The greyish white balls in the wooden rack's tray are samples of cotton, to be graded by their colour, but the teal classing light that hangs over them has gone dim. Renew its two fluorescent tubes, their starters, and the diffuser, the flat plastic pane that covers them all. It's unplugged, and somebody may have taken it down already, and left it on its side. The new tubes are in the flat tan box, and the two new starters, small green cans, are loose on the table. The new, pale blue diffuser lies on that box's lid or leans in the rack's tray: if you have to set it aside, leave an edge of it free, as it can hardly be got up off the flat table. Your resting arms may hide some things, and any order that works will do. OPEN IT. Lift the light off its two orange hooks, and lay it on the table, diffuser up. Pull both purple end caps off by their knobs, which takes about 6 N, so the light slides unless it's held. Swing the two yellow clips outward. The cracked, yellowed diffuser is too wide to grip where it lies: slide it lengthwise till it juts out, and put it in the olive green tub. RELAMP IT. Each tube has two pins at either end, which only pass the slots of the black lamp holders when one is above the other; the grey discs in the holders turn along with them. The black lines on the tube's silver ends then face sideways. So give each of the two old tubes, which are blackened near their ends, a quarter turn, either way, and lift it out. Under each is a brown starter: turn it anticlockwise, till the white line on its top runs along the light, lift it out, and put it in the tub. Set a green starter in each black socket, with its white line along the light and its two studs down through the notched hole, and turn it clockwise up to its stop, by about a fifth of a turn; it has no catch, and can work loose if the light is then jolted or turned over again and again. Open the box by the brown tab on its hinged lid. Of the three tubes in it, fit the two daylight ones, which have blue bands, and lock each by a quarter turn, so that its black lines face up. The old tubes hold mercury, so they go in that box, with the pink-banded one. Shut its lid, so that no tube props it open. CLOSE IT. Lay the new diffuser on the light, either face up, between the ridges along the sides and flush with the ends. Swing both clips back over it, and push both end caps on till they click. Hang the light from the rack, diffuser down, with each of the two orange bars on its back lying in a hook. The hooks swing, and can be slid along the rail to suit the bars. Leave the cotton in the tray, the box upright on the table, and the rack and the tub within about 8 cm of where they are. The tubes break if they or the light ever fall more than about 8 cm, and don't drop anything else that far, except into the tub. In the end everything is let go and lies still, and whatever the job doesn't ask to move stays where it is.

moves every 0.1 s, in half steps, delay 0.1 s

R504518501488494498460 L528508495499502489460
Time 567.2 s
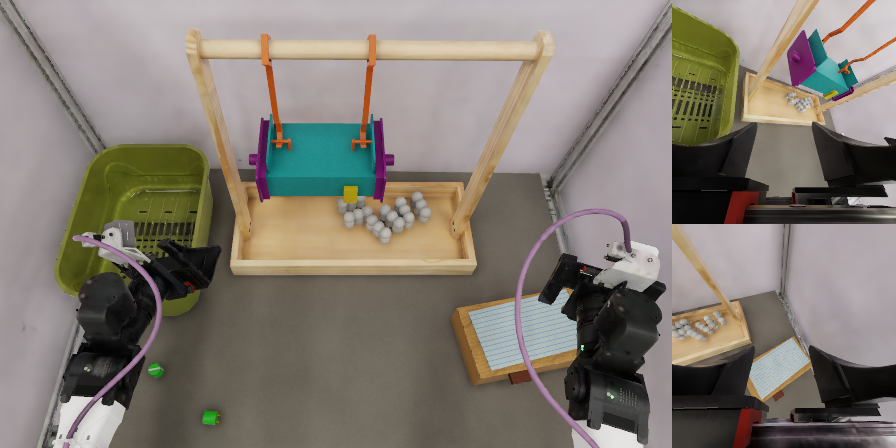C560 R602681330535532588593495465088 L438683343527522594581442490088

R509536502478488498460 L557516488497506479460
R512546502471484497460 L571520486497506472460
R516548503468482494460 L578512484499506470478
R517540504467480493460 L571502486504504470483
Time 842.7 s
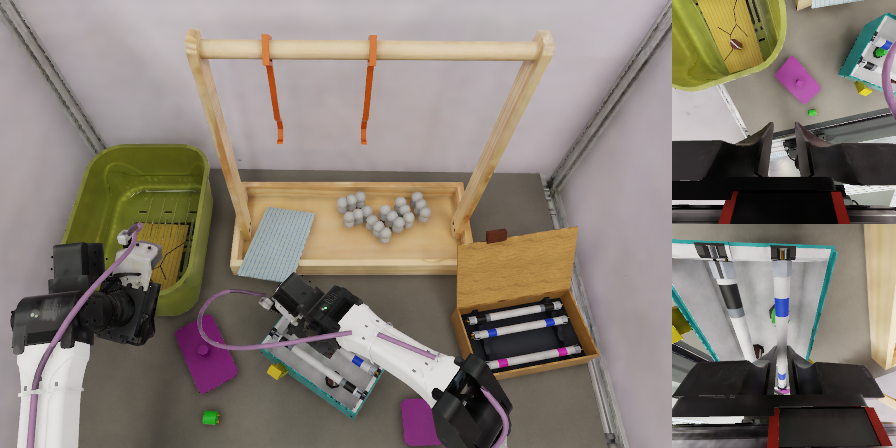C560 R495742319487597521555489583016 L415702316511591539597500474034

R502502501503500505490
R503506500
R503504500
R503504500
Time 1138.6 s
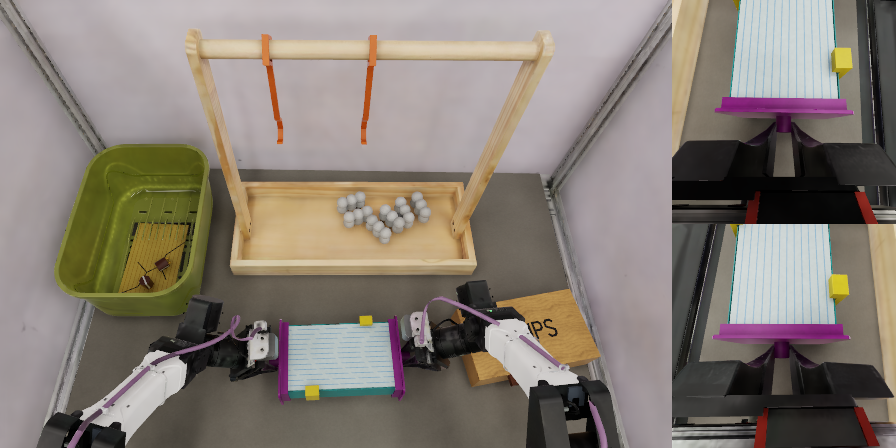C560 R532747312415552493493501600022 L469746311584554505506499400022

R499500504504496511490 L496500499
R496500507504496508490 L495500496
R495500506504498508490 L495500493
R494500508504498508523 L495500493496500499523
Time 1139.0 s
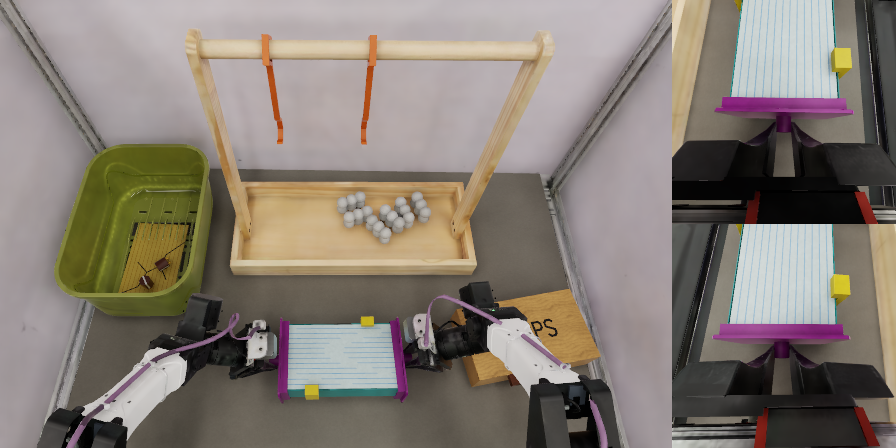C560 R533747312415552493493501600022 L469746311585553504505500400022

R494500508504498508523 L495500493496500499523
R494500508504498508521 L495500493496500499521
R493494518509498508500 L499506486493500499500
R494490523515498507500 L501510480492502501500
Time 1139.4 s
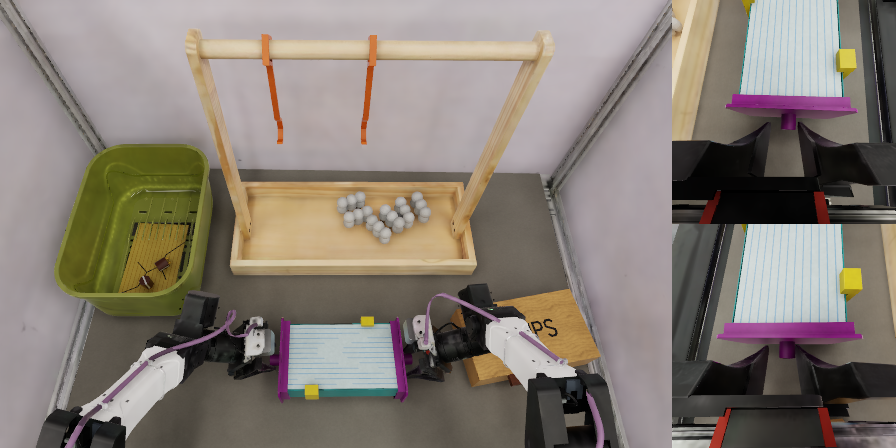C560 R533748310414550490492507599043 L468744313585552506506502400044

R494490523515500507500 L501510480492502501500
R496492523512500505500 L500510482492502501500
R508482515509500502500 L489500478490502502500
R519472505 L479490475490502502500
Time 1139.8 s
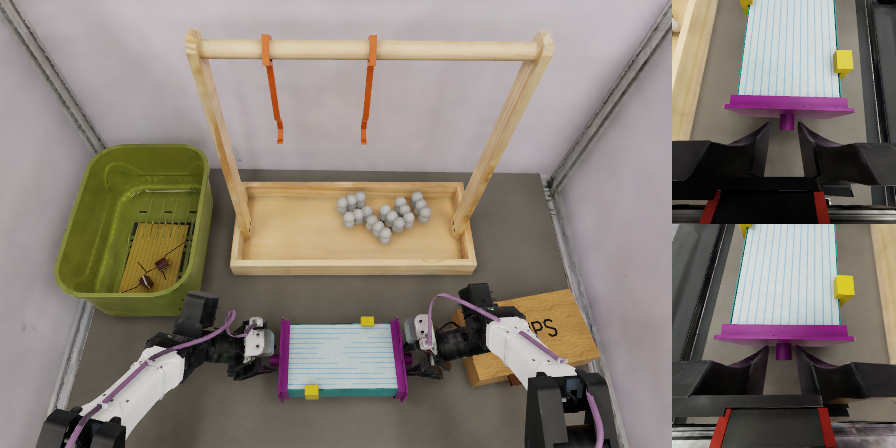C560 R532747311413548491491503600043 L468744312586552505505501400044

R529464506 L470476483496500502500
R532456506 L466462500
R521464499 L477460509506500499500
R511478493 L488470508
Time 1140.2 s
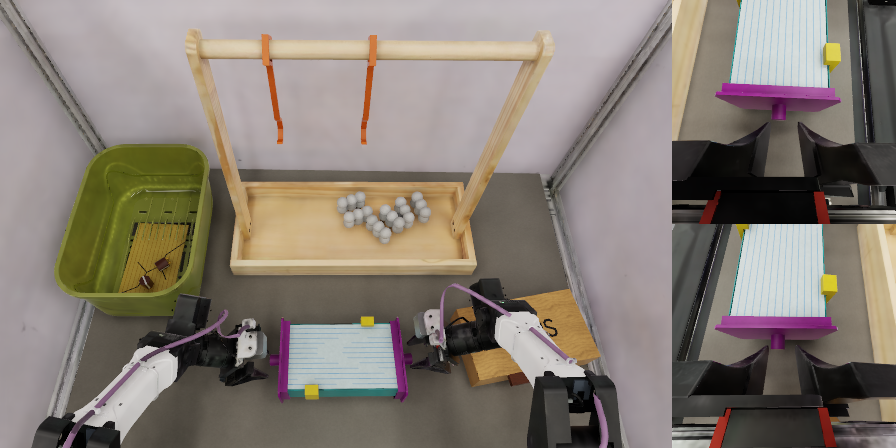C560 R536744314413548494493499600043 L464743310585553503506497400044

R502490486 L496486499
R500492487 L498492499
R499492492 L497490503
R501494493 L499490504
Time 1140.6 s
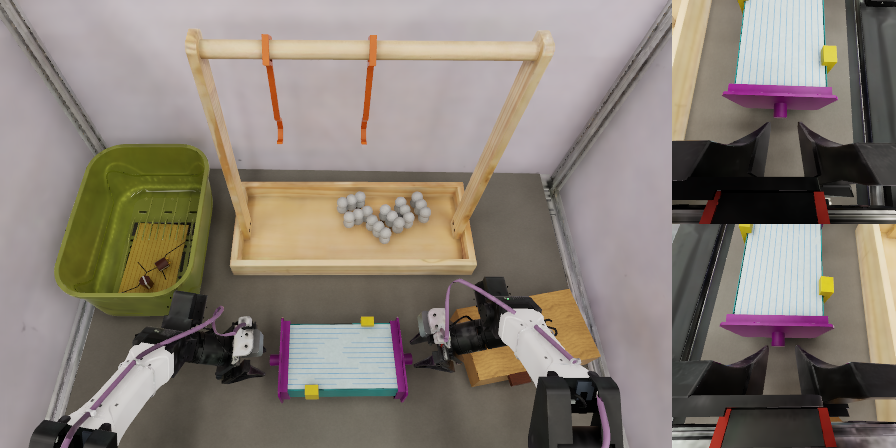C560 R537742313413548493492500600043 L464741310585553502505497400044

R501494496 L498490506
R501496498 L499490507
L501492506
L500496503
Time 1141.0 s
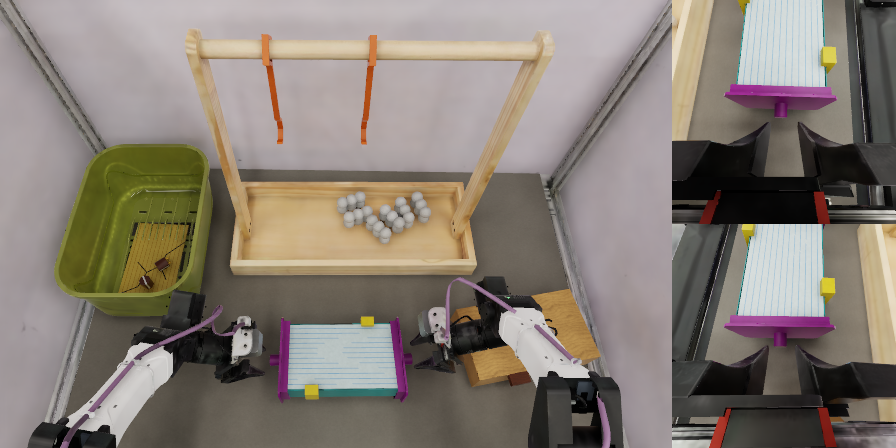C560 R537742313413548492492501600043 L463740310585552503505498400044

hold
hold
hold
R496508507506508505500 L509504505506504489500
R493514512508516512500 L518508510512510479500
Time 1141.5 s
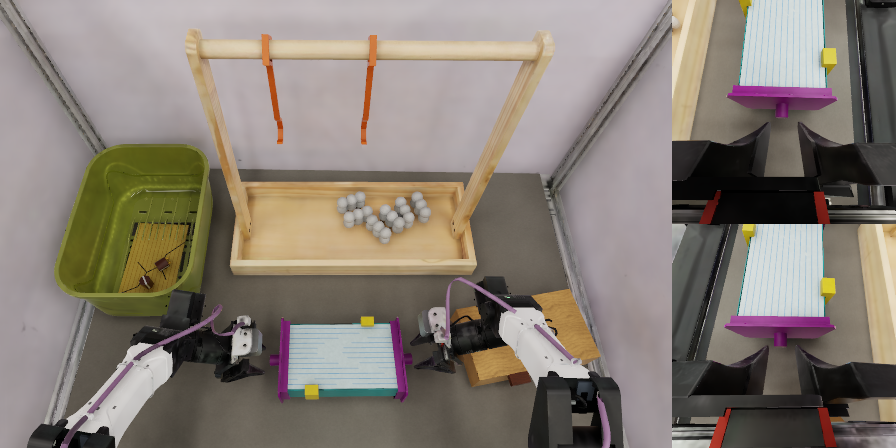C560 R537741313413548492492501600043 L464740310585552503505498400044

R483520504507516511500 L525516508509508479500
R474520494501512511500 L527530499502506486500
R470514496498508509500 L528534492495504493500
R465510495496504507500 L532528490494502498500
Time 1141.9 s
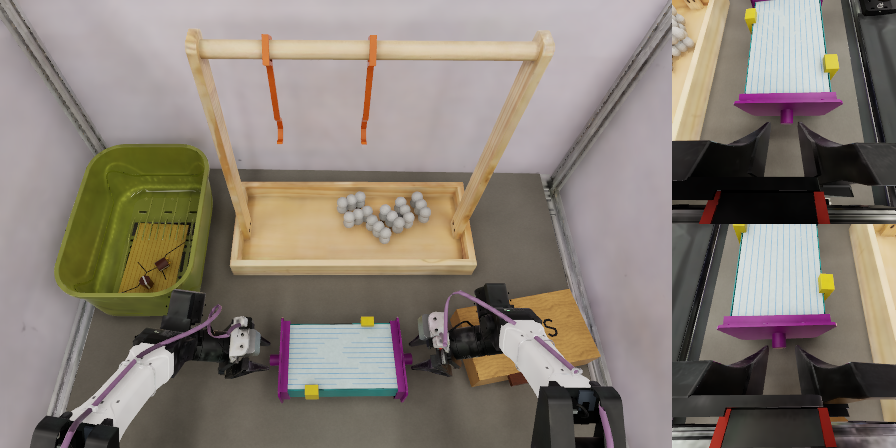C560 R536744313411546499497498600043 L466740313589545504502504400044

R468506492496502507500 L530524489493502499500
R472504490496502507500 L526526485492500501500
R475502490498502506500 L519524487490498502500
R475502490498502506500 L517526488490498502500
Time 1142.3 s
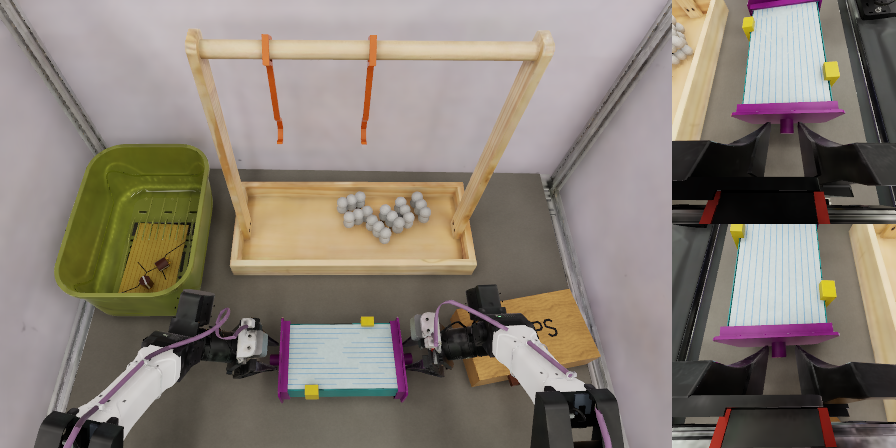C560 R532745313411546499498499600043 L470740312590543502500505400044

R474504491498500506500 L516524490492498504500
R475504492496502505500 L516526493492496504500
R476506488496500505500 L517526488492498506500
R472506484 L521526487493500505500
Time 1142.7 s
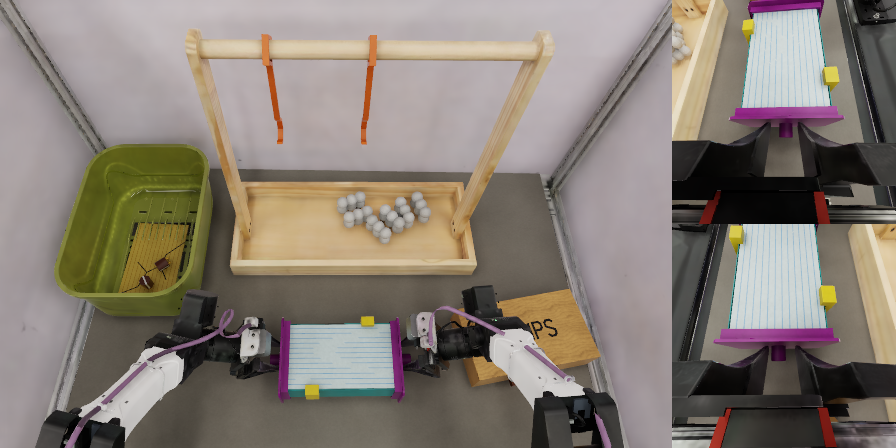C560 R531744313411546500500500600043 L471740312591542503502502400044

R472506484501494506500 L521526487496502505500
R473506485499494507500 L521524487
R473506485499492507500 L521524487500506503500
R473506485501492508500 L521522487502506504500
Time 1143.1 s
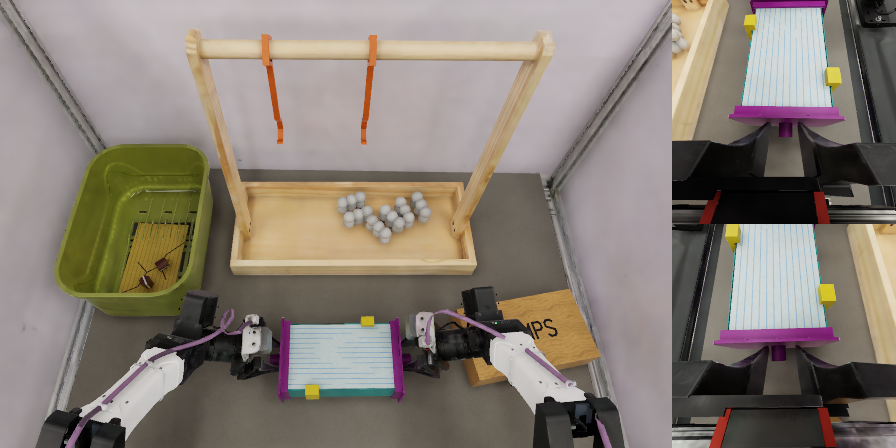C560 R531744313412547501501500600043 L471741312590543503504500400044

R481506482499492507500 L511524483502508504500
R491506480499490507500 L503524481502508504500
R498506480499490507500 L495524481502508504500
R504506480498492509500 L490524481500508503500
R510506482496494507500 L482524477495506503500
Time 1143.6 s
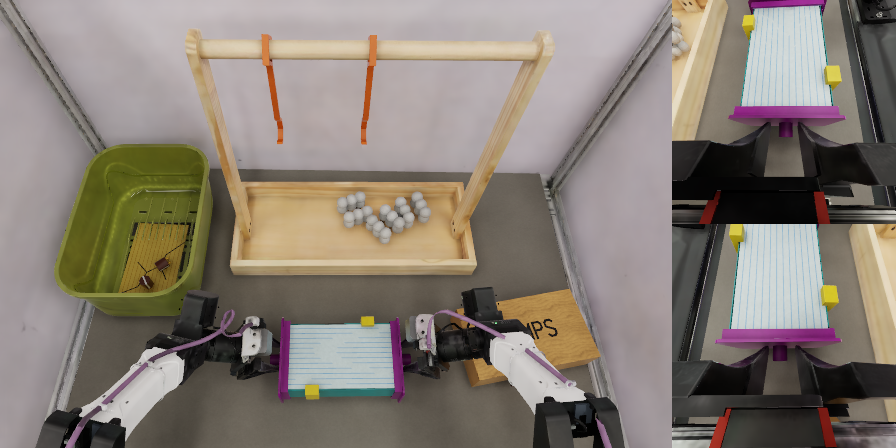C560 R531744312412547499499498600043 L471741312590544503502502400044

R514504486495496506500 L479524475492506504500
R522492492495498506500 L470512480492502504500
R528480497498498506500 L465498486493502502500
R532472503499500507500 L463484495496500502500
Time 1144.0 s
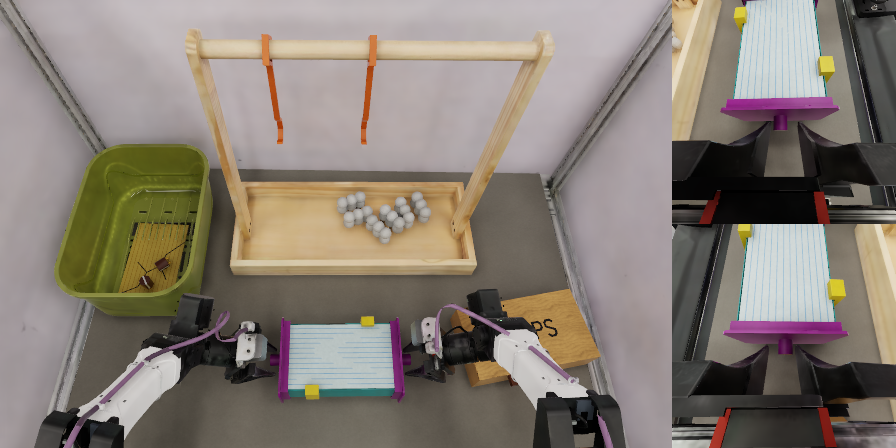C560 R534744310411546498497500600043 L468742310589545501501501400044

R532470503499500507500 L465472502500500500500
R518482497496500507500 L477482496
R506492492495498506500 L489492488
R496500489495498506500 L497500485
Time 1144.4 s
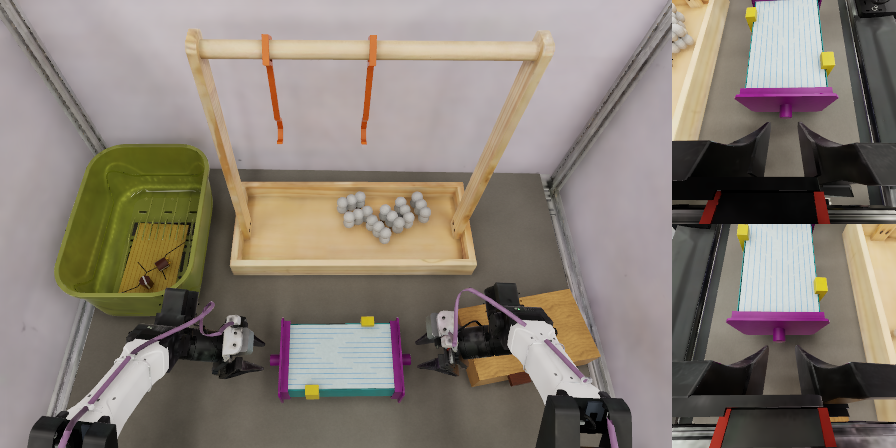C560 R539740312411546500499497600043 L463738312589545503502502400044

R494502492495498506500 L500502487
R495502496495500506500 L501500493
R494504498495500506500 L499500494
R496502499496500505500 L501500496
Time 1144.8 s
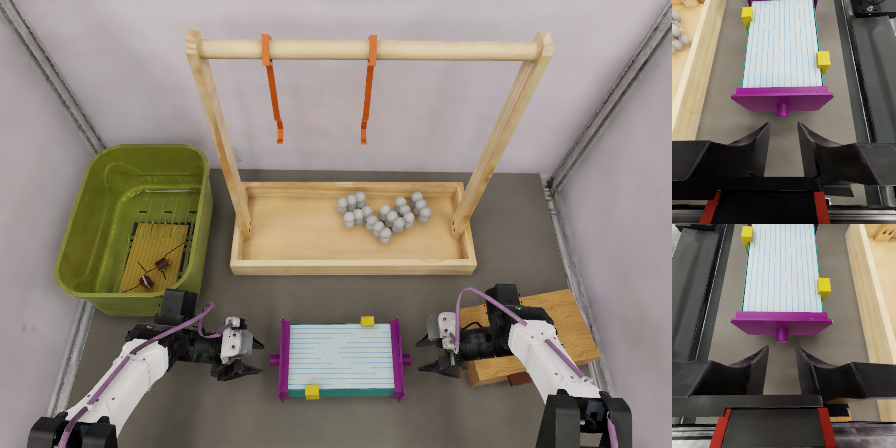C560 R539740311411545499498499600043 L463738310589545501501501400044

hold
hold
hold
hold
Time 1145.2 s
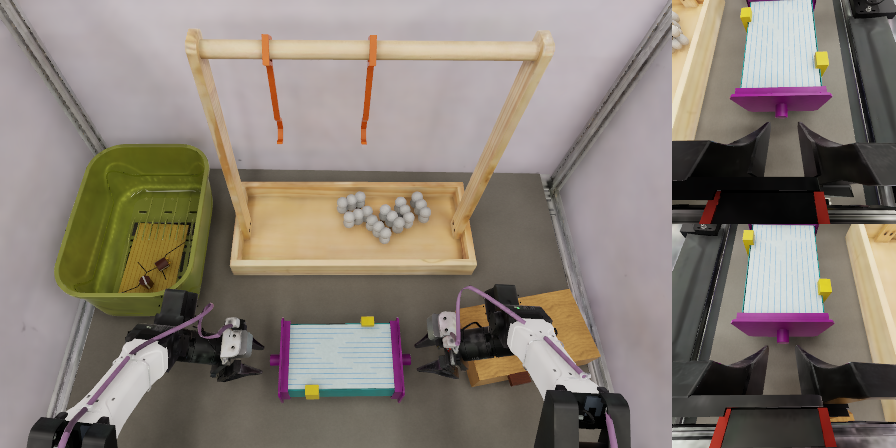C560 R538740311410544498498500600043 L463738310589545501501501400044

hold
hold
R513494500492514494500 L496502499512492507540
R526488503483526486500 L492504501526484516540
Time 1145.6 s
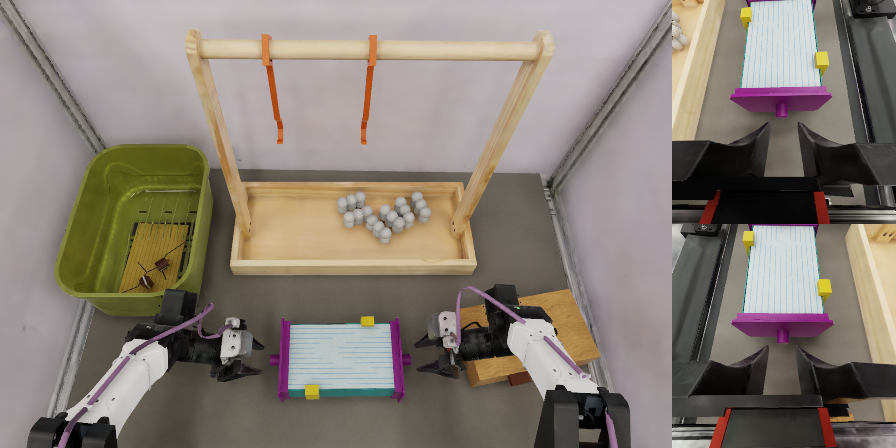C560 R538740311410544498498500600043 L463738310589545501501501400049

R539476504478540479500 L485506487536476525533
R550468502476548472500 L477512484541470532506
R557468500476552470500 L474518484542466535500
R562474500473554467500 L470522486539460535500
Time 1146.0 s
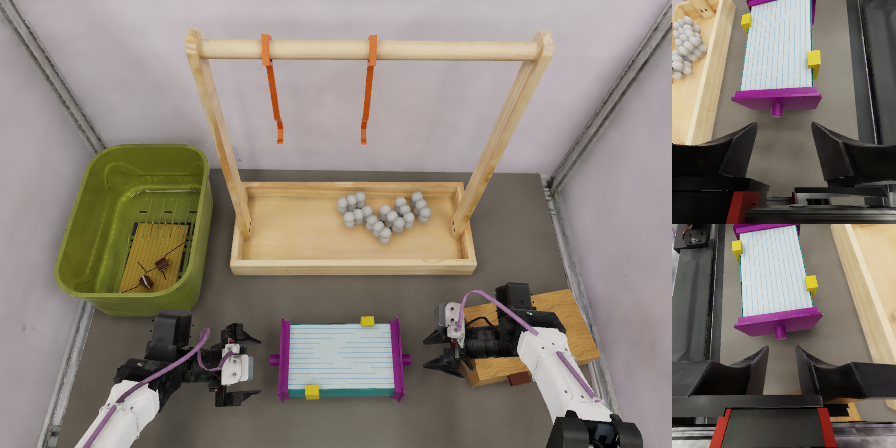C560 R542734312413548509513507599043 L462736305586549516506521402087

R565476500471558466500 L472522487540458533500
R567474504471558466500 L472520487541456532500
R567466507474560465500 L475516495544454529500
R569464505477560465500 L476512501545452527500
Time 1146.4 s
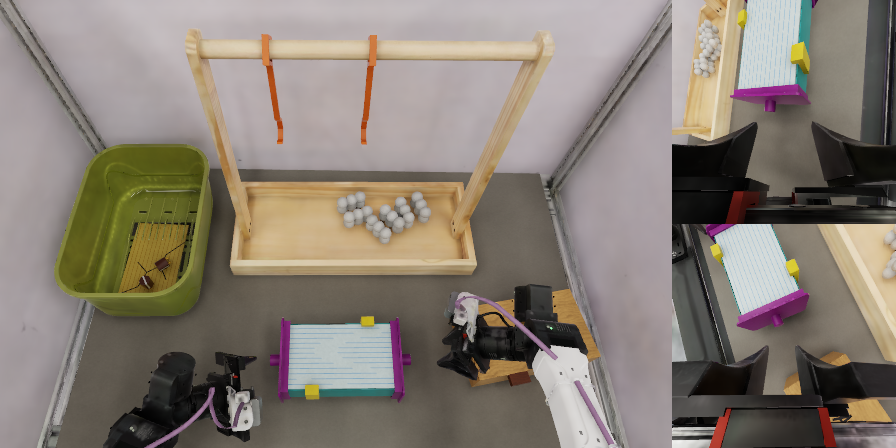C560 R549728312423559522537514592043 L462736297578552535510544411087

R568466502477558465500 L480506509548448524500
R568468502477558465500 L480500517547444521500
R570466503478558466500 L485486524553440515500
R571466502478558466500 L488474527558434509500
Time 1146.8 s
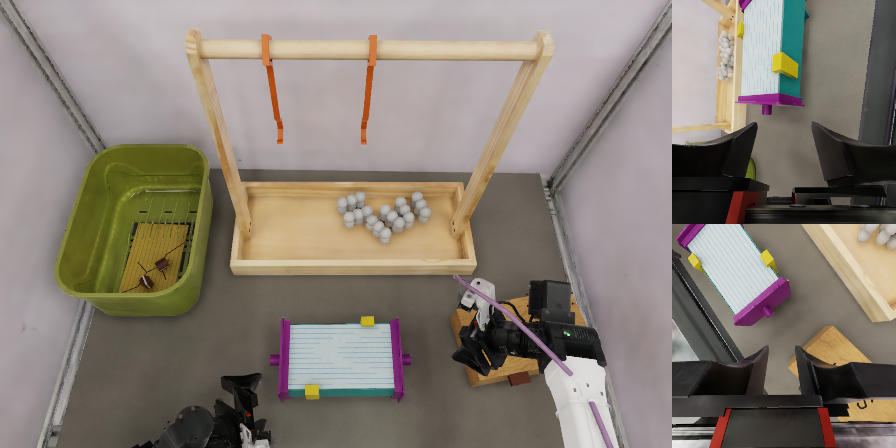C560 R557720312439572533561516578043 L466737289570550551507566425087

R570464501480558468500 L494466526560432503500
R568462499481558466500 L499462523561432501500
R568462499481558466500 L503464518563434503500
R569462498481558466500 L506460515564436501500
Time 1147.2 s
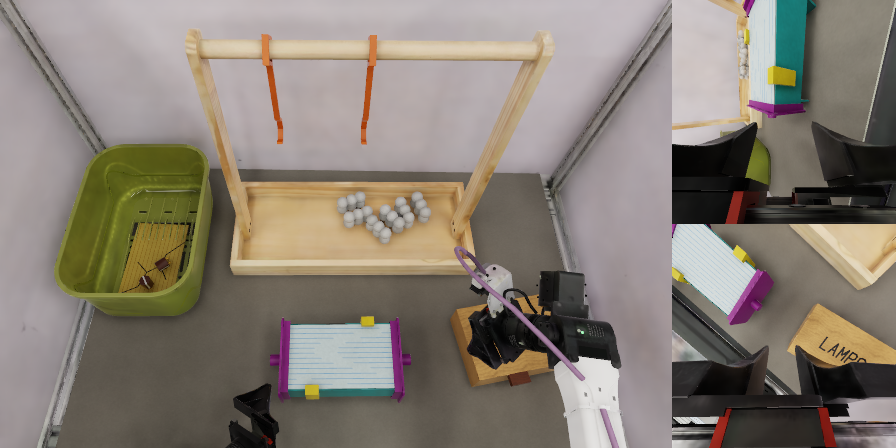C560 R564713313456581538578515560043 L472737286558543569503584445087

R571464499481558466500 L520456514561442499500
R569468498481558466500 L540450508559452497500
R555480499485546472500 L538440508547462487500
R546480504491536477500 L549438512538468479500
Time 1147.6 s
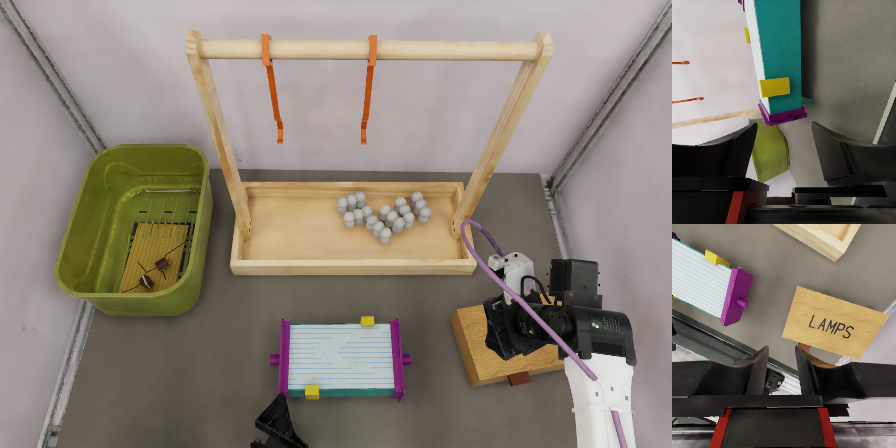C560 R570707313471587539590510543043 L477740286544533583494594466087

R538478511497528479500 L553446518531472482500
R536472519501526480500 L566458521527474489500
R532474521503522481500 L554468519522478492500
R526484516503518484500 L536478525519478490500
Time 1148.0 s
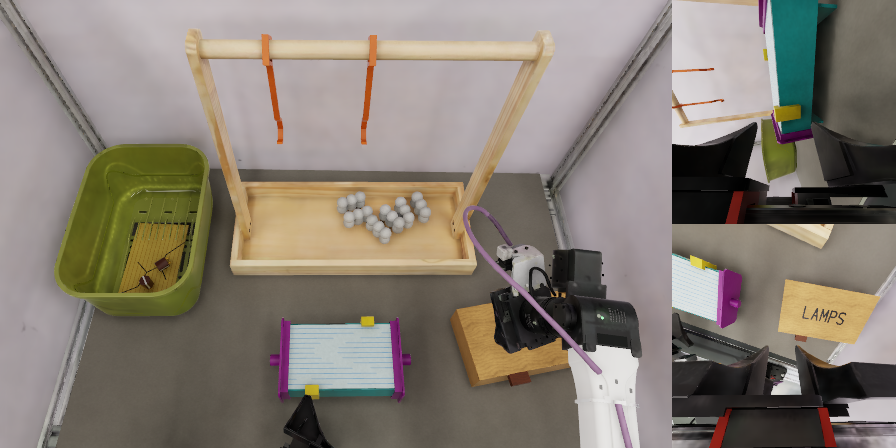C560 R573704313480590539594507534043 L490737286542523588495597477087

R522494511503514487500 L521488525515478489500
R520498507503510487500 L516498524512478492500
R519498508505510488500 L512500520510478491500
R519498511505508488500 L503494518509480489500
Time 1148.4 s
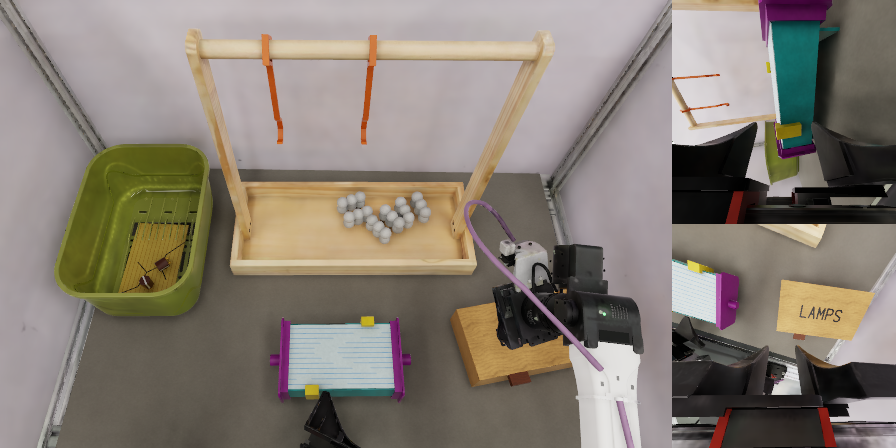C560 R574703314482591538595506531043 L497738289540520589495598481087

R519498511505508488500 L493498515508480491500
R517498511506508489500 L483502514506482492500
R512496510506506492500 L481506513508482494500
R508496509505504494500 L480508512508482494500
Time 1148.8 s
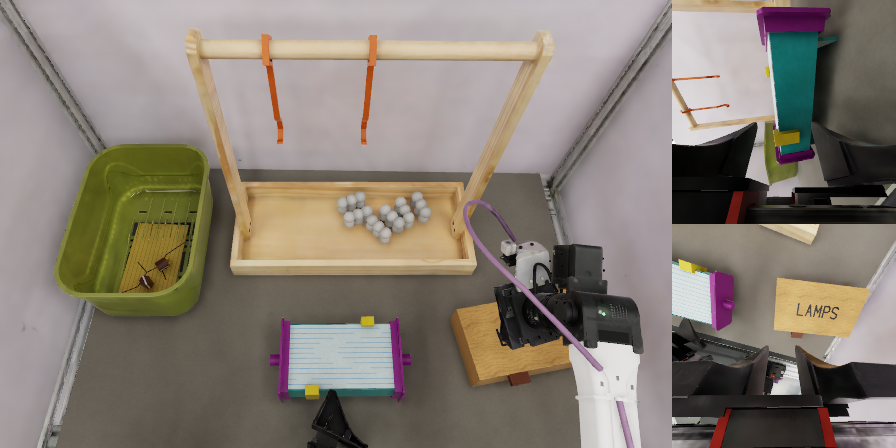C560 R576703314486591539596502528043 L499739290539519590496598481087

R505496507 L479510513507482495500
R502498504 L479508513505482494500
L478502511505482491500
L480498509505484491500
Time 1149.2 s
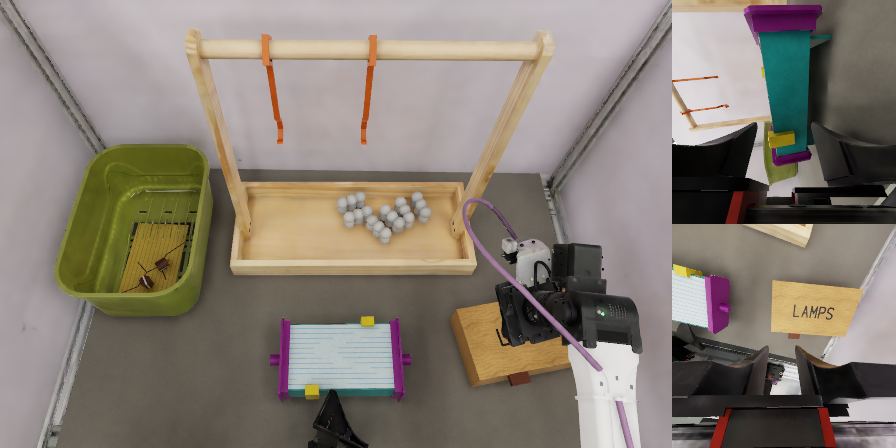C560 R576703315489591540596500527043 L499742290538519590494598482087

L481496507505484491500
L480494509505484491500
L480494509505484491500
L480494509505484491500
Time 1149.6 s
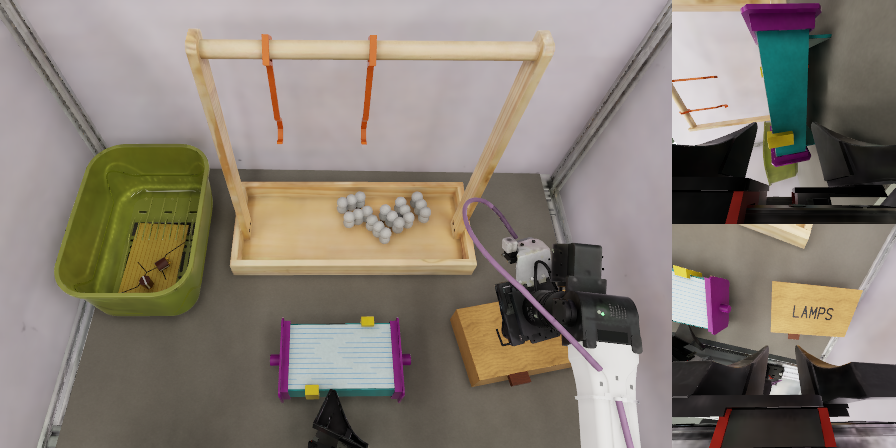C560 R577703315489591541596500527043 L499742290538519590494598482087

L481494507506484492500
L481494507505486494500
L485494506504488495500
L490494502503492497500
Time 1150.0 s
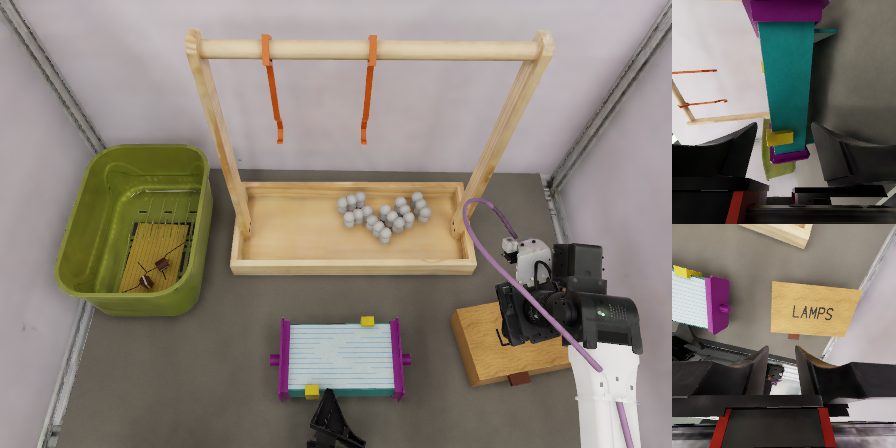C560 R577703315489591541596500527043 L498742291535516592498599483087

L494498501
hold
hold
L504502498
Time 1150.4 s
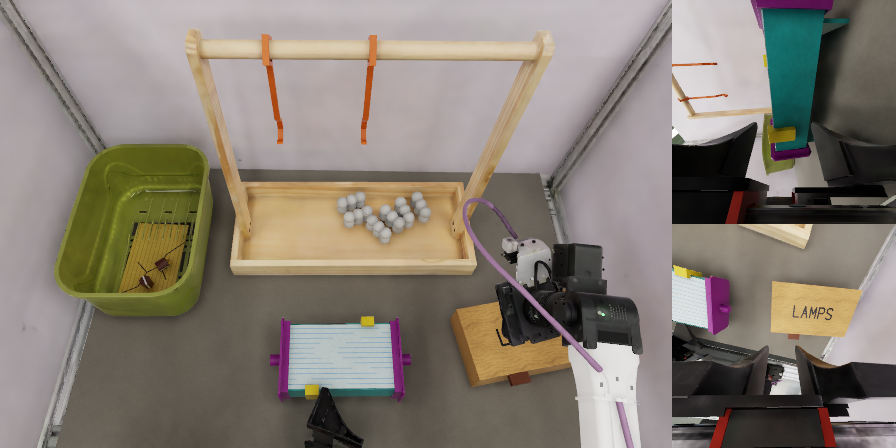C560 R577703315489591541596500527043 L496741292531515594500599485087

L504502498
L504502498
L503502497
L501504498
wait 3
L507508504500504500500
L515514507498506499500
L522514524498508499500
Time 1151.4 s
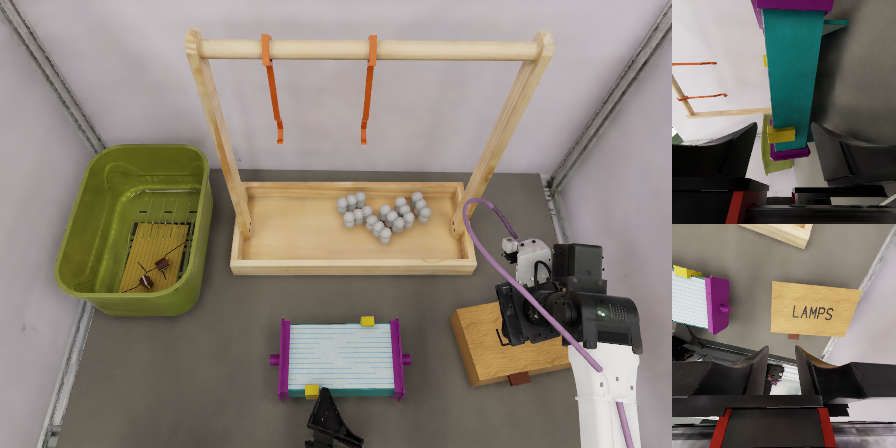C560 R577703315489591541596500527043 L497743292532515594500599484087

L526508540500508500500
L529500553501506498500
L531496554501506498500
L532496552501508498500
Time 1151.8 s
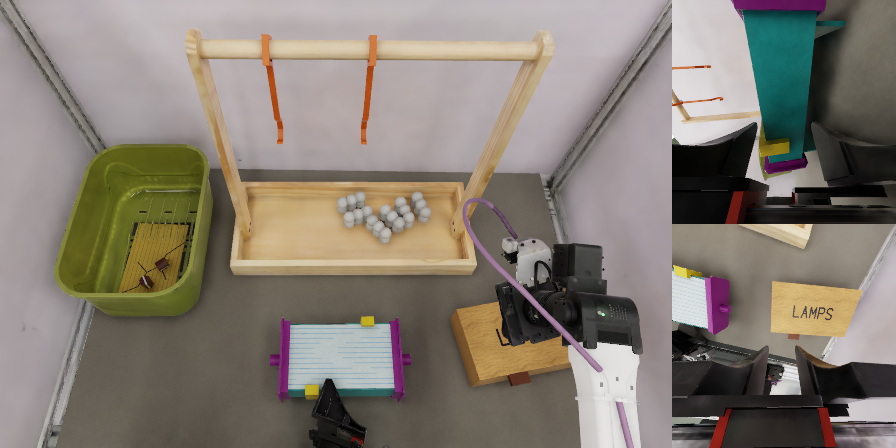C560 R577703315489591541596500527043 L498745297531516594499599484087

L530494551503508500500
L526492547502506501500
L520488542502506501500
L513478534501504498500
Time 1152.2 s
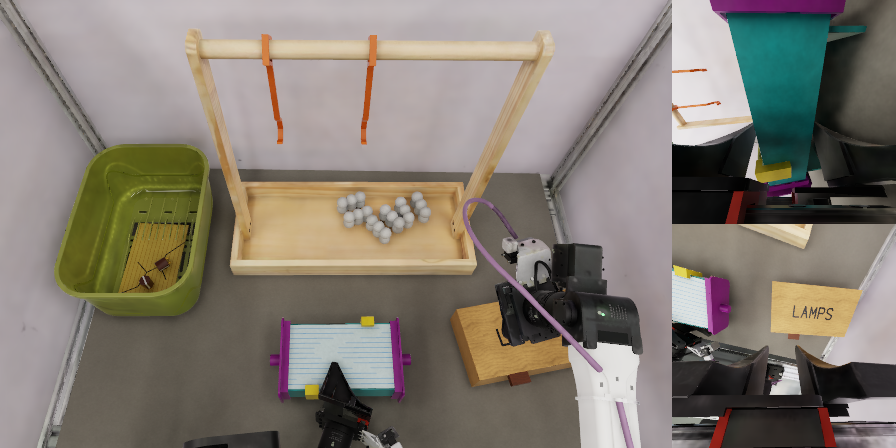C560 R577703315489591541596500527043 L501746305531516594498599483087

L507472529503504497500
L506474521
L507474514
L509474508
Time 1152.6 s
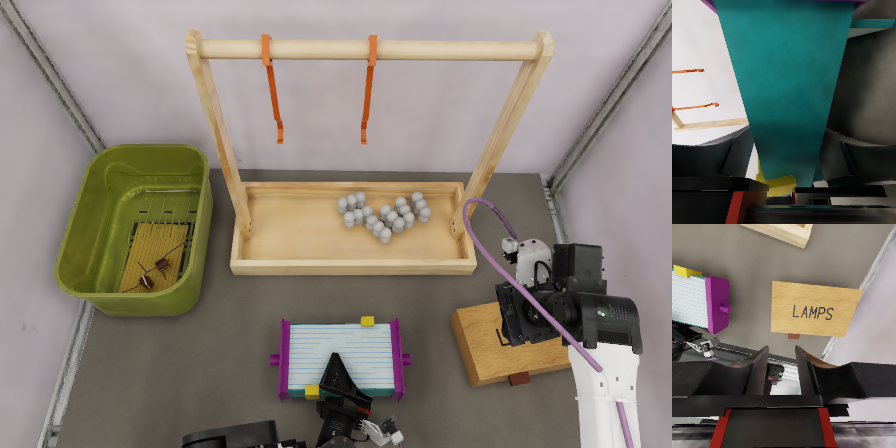C560 R577703315489591541596500527043 L501746309530517594498599483087

L509474505503504497500
L509474505504504495485
L509474505504502495485
L507474504504502495488
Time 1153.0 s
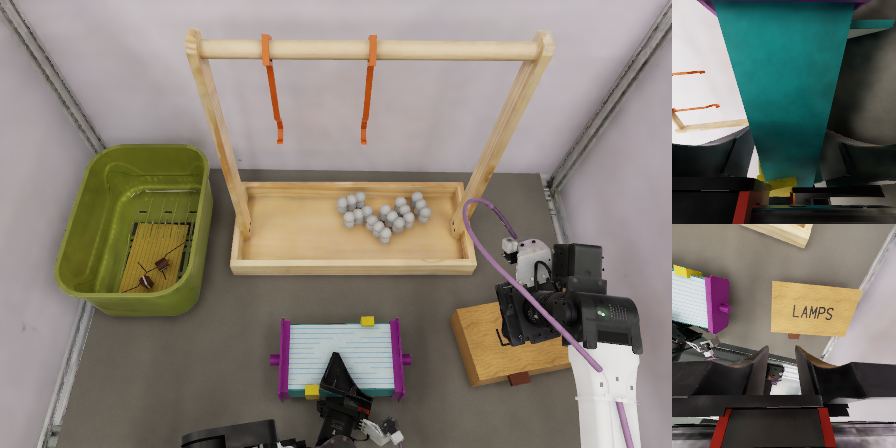C560 R577703315489591541596500527043 L501746309531517593497598483074

L505476504502502494500
L505478504502500494500
L506484502
L503492500501500496460
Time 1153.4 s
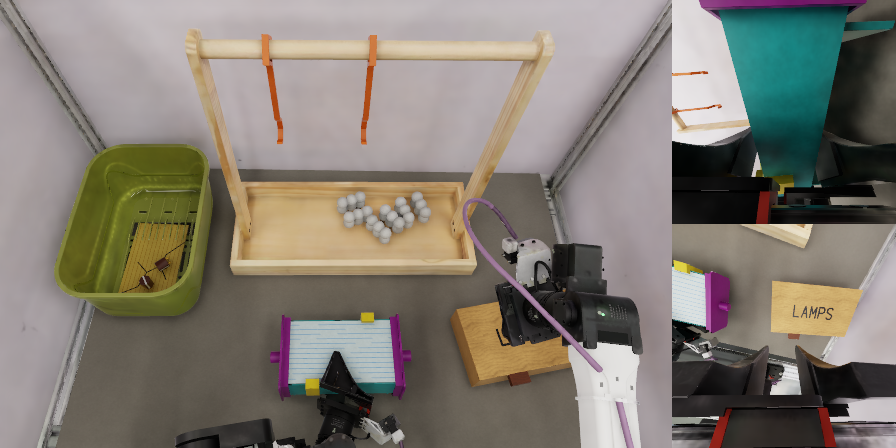C560 R577703315489591541596500527043 L501743310532516593498599484073

L504498498500500497460
L501498498500500497460
L501498498501500496460
L501496498500500497460
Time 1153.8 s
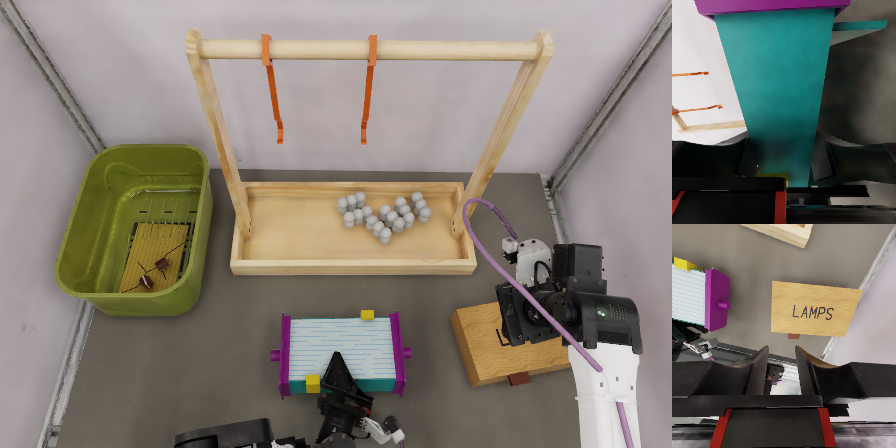C560 R577703315489591541596500527043 L502743310532516593498599484064

L501488498500500500490
L498478499500500503490
L498464499
L500450500500500500490
L500440500502498494490
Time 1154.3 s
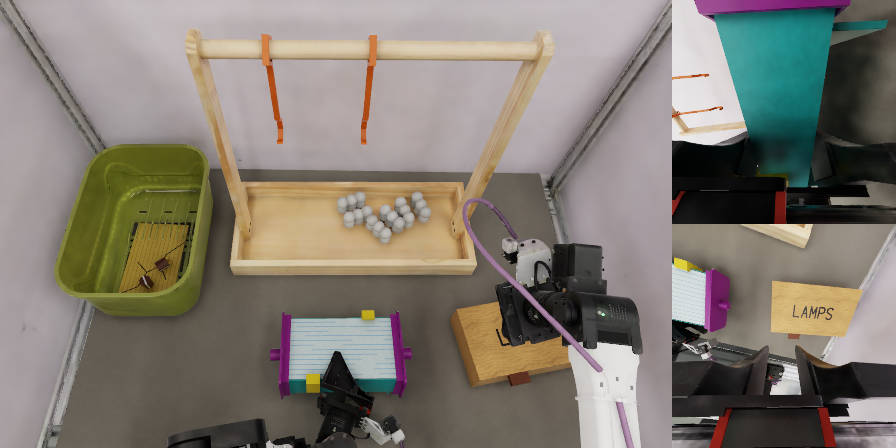C560 R577703315489591541596500527043 L502741310533518593495598483064

L500434500503498490490
L502448501503496490490
L502464501504496493490
L502476501502496494490
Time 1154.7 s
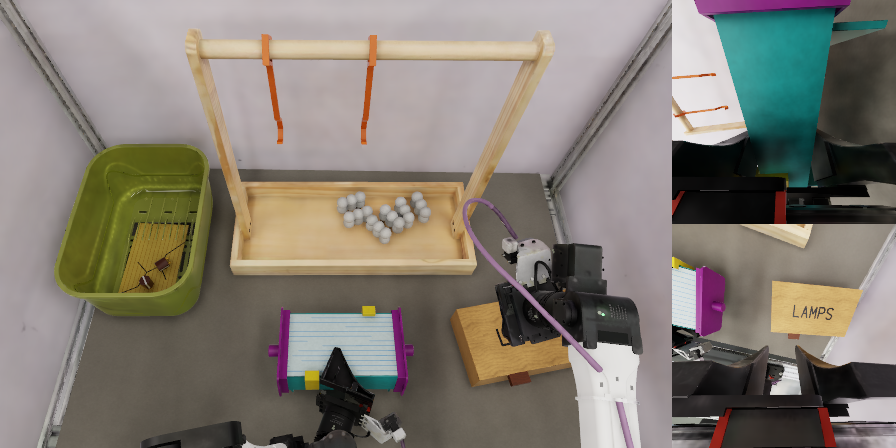C560 R577703315489591541596500527043 L502735310533517593496598483064

L500482500502496494490
L500482500502496494490
L502478501502496491490
L500478503503496490490
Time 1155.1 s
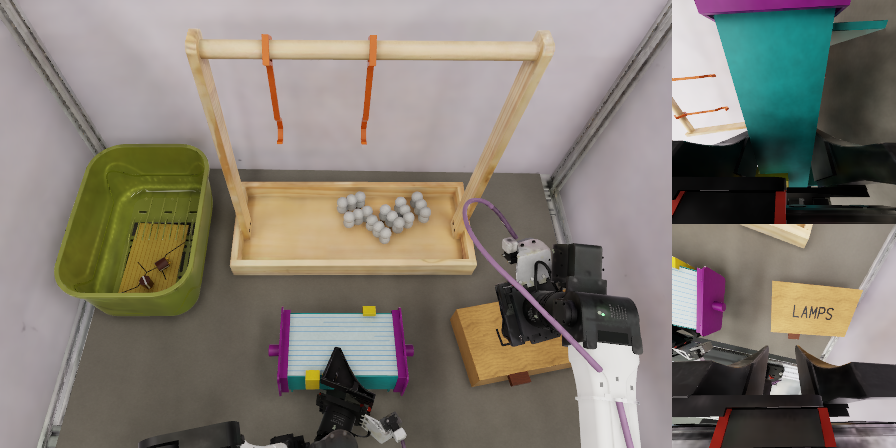C560 R577703315489591541596500527043 L502736310533518593495598483064

L499480502502496491490
L496486502502496494490
L496490502502496494490
L496494502
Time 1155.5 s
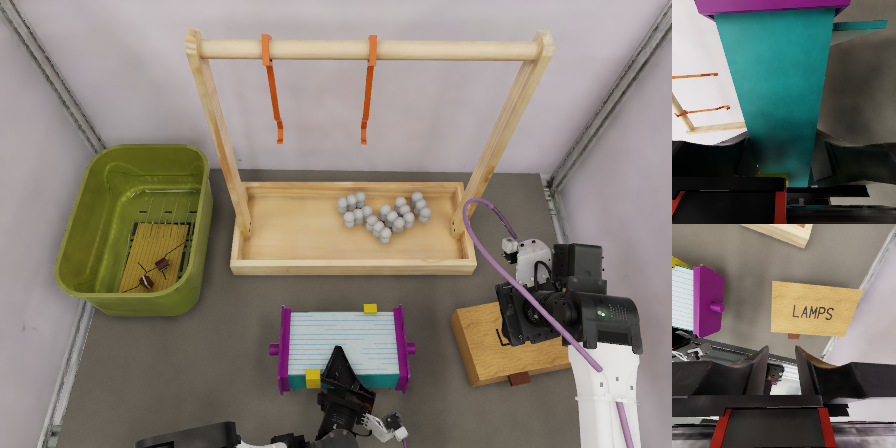C560 R577703315489591541596500527043 L502734310533517593497599483064

L497496500
hold
hold
hold
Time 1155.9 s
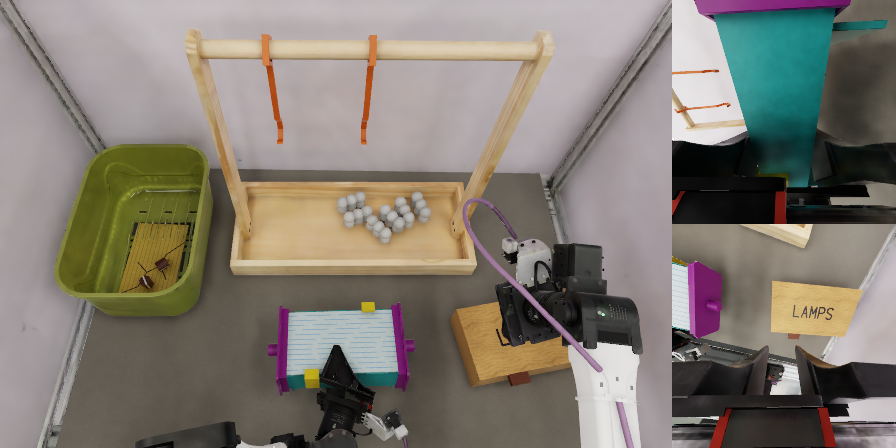C560 R577703315489591541596500527043 L502733310532515594499599484064

L503504500
L503504500
L503506500
L501506498
L501504498
L496504505485494496490
L491506508472486490490
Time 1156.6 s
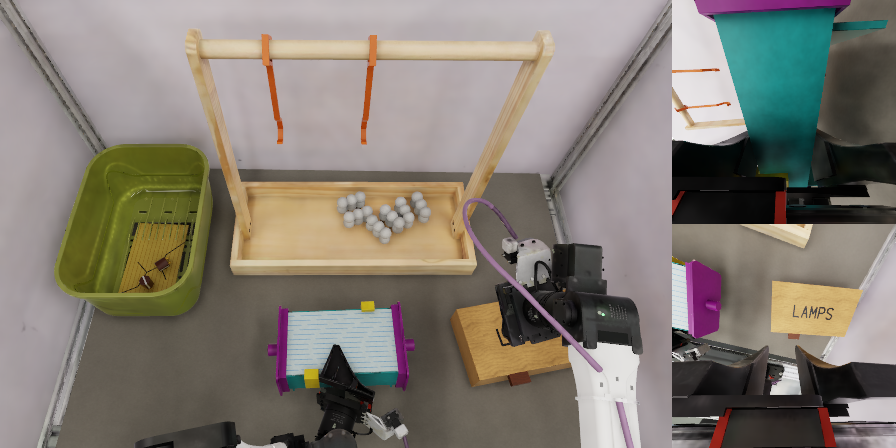C560 R577703315489591541596500527043 L502732310532515594501599484064

L487494513459480484490
L482480516453476479490
L472480518449474481490
L466492519446472484490
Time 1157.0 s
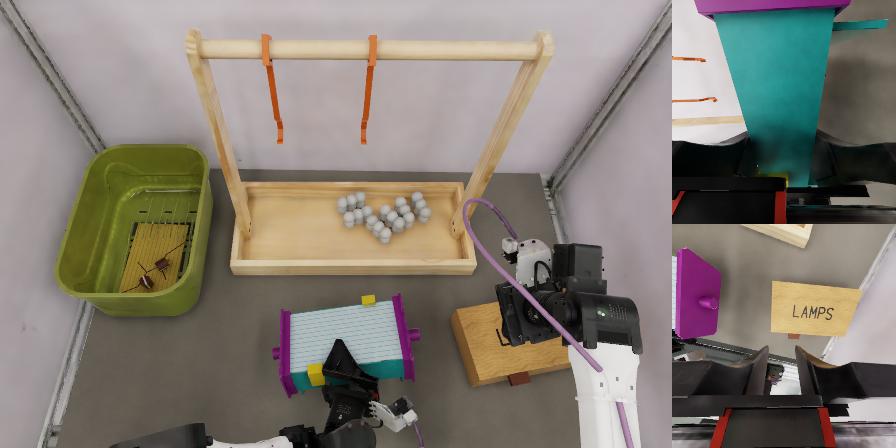C560 R577703315489591541596500527043 L504725313527526593519593468064

L460506514444474490490
L458514510441474493490
L455508507442474491490
L455498507445472488490
